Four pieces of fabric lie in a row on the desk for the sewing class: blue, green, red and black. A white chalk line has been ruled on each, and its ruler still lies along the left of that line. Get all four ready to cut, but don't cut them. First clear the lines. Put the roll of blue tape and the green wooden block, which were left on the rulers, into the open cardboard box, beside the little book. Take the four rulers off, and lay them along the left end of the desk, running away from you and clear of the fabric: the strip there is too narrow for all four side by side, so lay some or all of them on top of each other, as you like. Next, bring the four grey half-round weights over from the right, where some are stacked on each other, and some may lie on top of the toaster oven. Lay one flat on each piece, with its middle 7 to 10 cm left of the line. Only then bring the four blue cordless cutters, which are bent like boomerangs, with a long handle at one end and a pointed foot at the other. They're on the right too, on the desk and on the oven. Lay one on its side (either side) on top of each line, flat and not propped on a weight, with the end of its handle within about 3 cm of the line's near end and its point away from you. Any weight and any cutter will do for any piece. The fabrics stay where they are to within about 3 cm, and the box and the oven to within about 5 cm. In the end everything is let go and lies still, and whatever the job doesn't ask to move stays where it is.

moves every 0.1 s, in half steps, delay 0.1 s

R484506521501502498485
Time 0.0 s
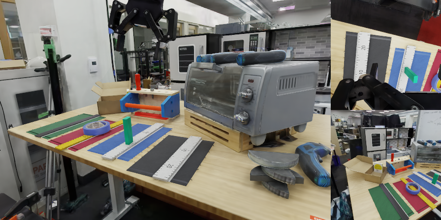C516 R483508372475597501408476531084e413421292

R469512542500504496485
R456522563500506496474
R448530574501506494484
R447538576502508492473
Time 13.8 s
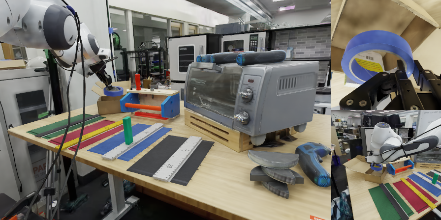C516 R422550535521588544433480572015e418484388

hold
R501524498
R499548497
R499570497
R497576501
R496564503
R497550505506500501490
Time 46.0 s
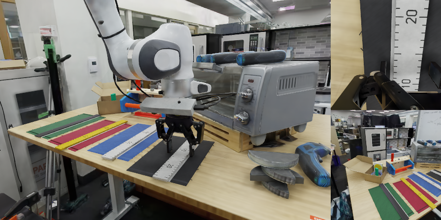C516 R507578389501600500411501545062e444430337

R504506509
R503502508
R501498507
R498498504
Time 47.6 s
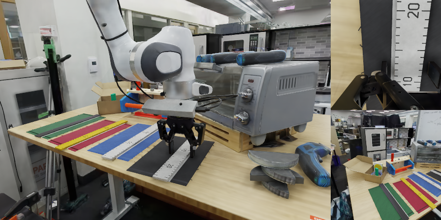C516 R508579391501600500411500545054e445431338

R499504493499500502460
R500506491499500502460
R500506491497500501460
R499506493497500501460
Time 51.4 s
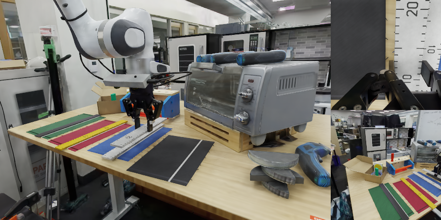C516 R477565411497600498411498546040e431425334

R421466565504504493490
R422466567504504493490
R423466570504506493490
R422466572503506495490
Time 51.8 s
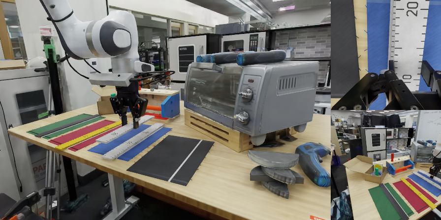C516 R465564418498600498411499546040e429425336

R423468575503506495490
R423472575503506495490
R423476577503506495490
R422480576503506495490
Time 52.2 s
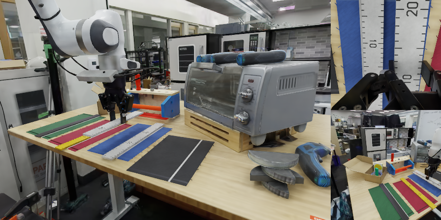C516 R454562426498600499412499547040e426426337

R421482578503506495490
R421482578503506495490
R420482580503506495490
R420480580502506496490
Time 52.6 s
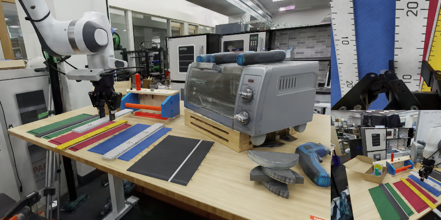C516 R442561434498600499412499548040e425427341

R420480580502506496490
R419480582504504497490
R419480582505504496490
R417482581503506495490
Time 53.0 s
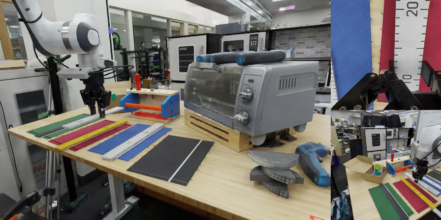C516 R431561442498600499413499548040e423429345

R415482580503506495490
R413482581502506496490
R413482581504506497490
R414482582505506496490
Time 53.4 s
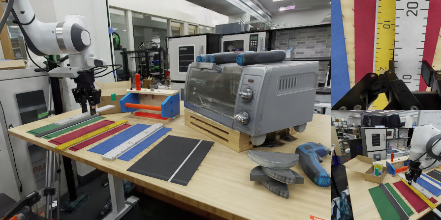C516 R420560451498600498413499549040e421432351

R415482580505506496490
R413480581503506495490
R411480580502506496490
R408480581504506497490
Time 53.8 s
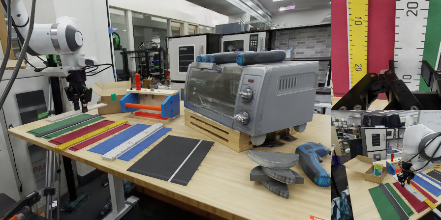C516 R409560459499600498413500550040e419435357

R410480581505506496490
R410482581505506496490
R408482581505506496490
R406482580505506496490
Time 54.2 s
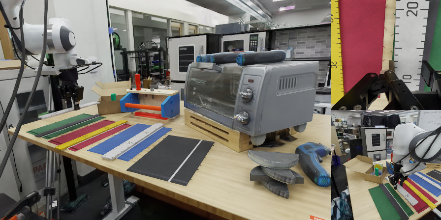C516 R397559467499600498414500551040e416440363

R406482580505506496490
R406480580505506496490
R405480581504506497490
R407482582505506496490
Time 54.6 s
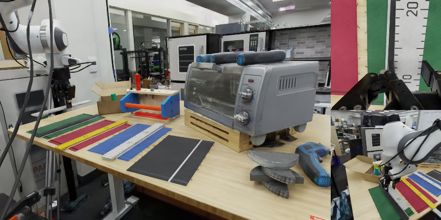C516 R386559475499600498414500551040e412447369

R407484582505506496490
R405490581505506496490
R404494583506506497490
R405504581506506497490
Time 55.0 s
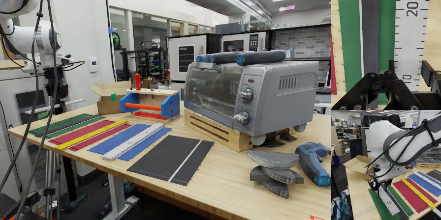C516 R374558483498600497414500551040e407455375

R408512581507506495490
R415528575507508495490
R423540570507508495490
R441528557507506495490
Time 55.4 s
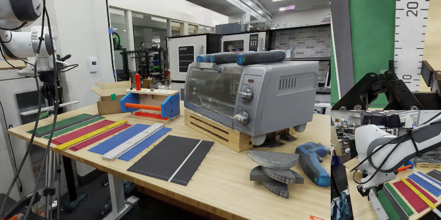C516 R364563491498600497415500552040e402468382

R453530547507506495490
R463526540507506495490
R467522532507506495490
R470514527509506496490
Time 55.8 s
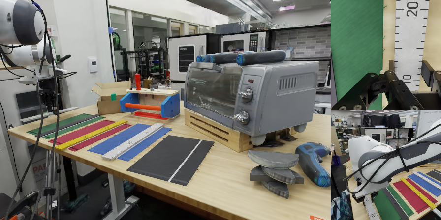C516 R360571495498600496415500553040e398480385

R472508524510504494490
R474502520510504494490
R473498522510504494490
R473496522510504494490
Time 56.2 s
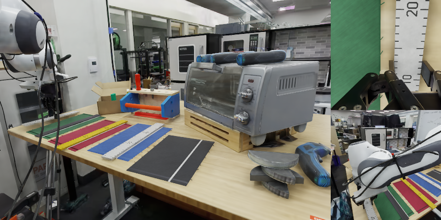C516 R360577495498600495415501553040e397485386

R473492522510504494490
R474492520510504494490
R473494517509504496490
R474496516509504496490
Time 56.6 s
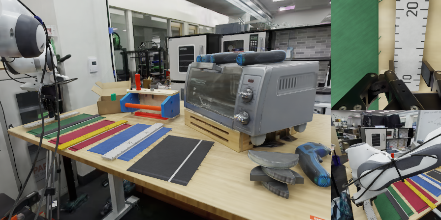C516 R359578496498600496415501553040e397487387

R475498514509504496490
R475496514509504496490
R474492516509504496490
R474492516509504496490
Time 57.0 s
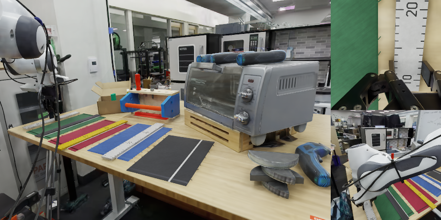C516 R359579496498600496415501553040e397488387

R474492516509504496490
R475492514509504496490
R476492515509504496490
R482492513506502497490
R493492510
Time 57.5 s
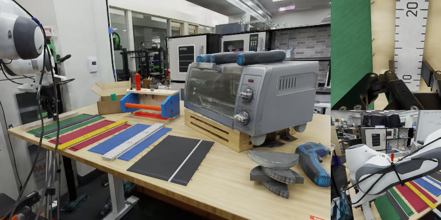C516 R357579497500600498416501554040e395488386

R501494507
R507496504
R508498502
R504498500
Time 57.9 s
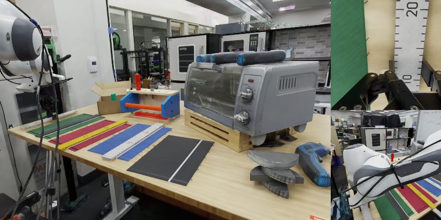C516 R356578498501600500416501554040e394489386

hold
R500500496
R500500496
R498500495
R498500495
R498500495
R498500495
R498500495
R498500495
R500498496
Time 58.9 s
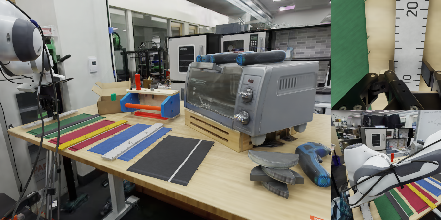C516 R356578498501600500416501555040e394490386

hold
hold
hold
hold
R499498497500500500518
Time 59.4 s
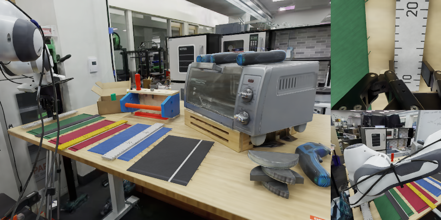C516 R356578498500600500416500555040e394490386

R499498497500500500518
R499498497500500500518
R501498498500500500511
hold
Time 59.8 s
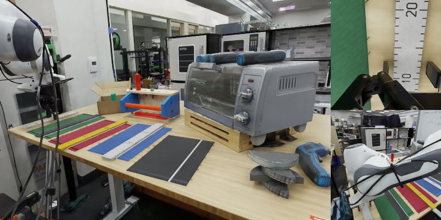C516 R356578498500600500416500555056e394490386

hold
hold
hold
hold
hold
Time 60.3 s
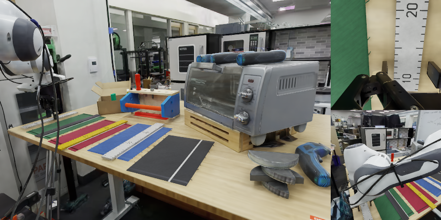C516 R356578498500600499416501555058e394489386

hold
hold
R504476497
R509448496
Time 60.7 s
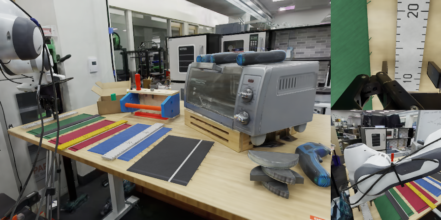C516 R356578498500600499416501555058e395488386

R532440483
R551440468
R568456452
R576472441
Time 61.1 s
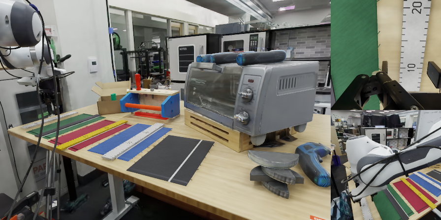C516 R361570497501600500416501555058e397479385

R580486434499498502504
R577492430
R576496429
R574496433
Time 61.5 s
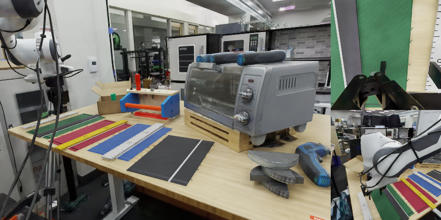C516 R373568489501600499416501554062e404464380

R572496436
R573496439501498503500
R573496443
R573496448
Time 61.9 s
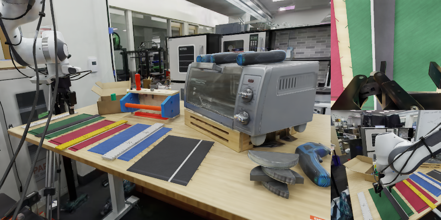C516 R386568480501600498416502554062e410454374

R573494450504498502500
R572494452
R573494455
R574494458505498503500
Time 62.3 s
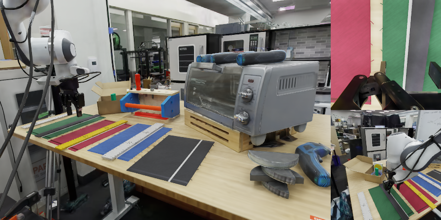C516 R398569471501600497415502553062e414447369

R573492459505498503500
R574492462506498501500
R574492462506498501500
R573492464
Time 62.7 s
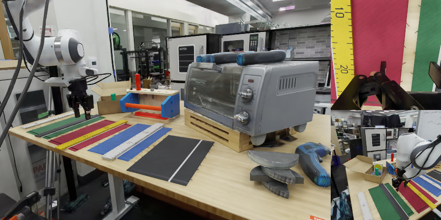C516 R410570462501600498415502552062e418441364

R572492466
R573490468
R573490468505498503500
R574490471506498501500
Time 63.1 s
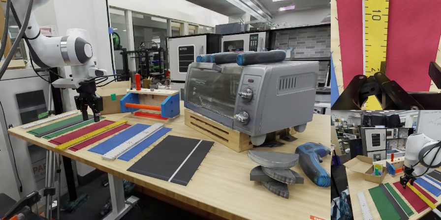C516 R422570454501600497414502552062e421437358

R576492472506498501500
R576492472506498501500
R575492474506498501500
R577490475506498501500
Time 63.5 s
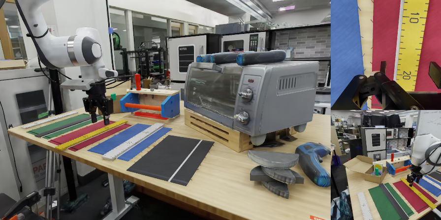C516 R434571446500600497414502551062e424434354

R576490476506498501500
R577490477506498501500
R577490477506498501500
R579490478506498501500
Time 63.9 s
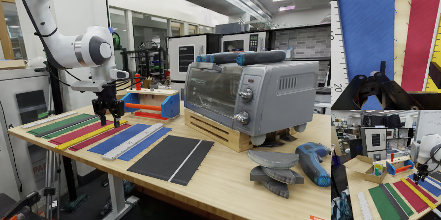C516 R444571439500600497414502550062e427432350

R579490478507498499500
R580490481507498499500
R576490484507498499500
R568490491507498499500
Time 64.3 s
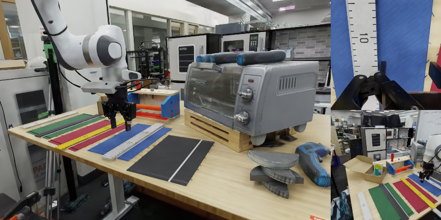C516 R456572430500600497413501550062e429431347

R558490497507498499500
R540490510507498499500
R535488516507498499500
R531488518507498499500
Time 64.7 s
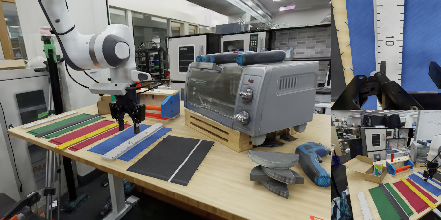C516 R464572425500600497413501549062e431430344

R533488519505498498500
R534490518505500498500
R533490519505500498500
R531490518505500498500
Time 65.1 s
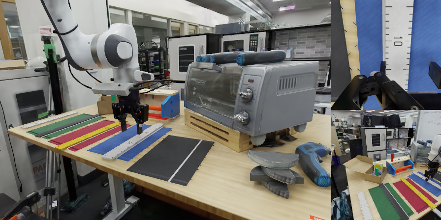C516 R467572422499600497413501549062e432429344

R530490520507498499500
R530488520507498499500
R525488525507500499500
R522488527505500498500
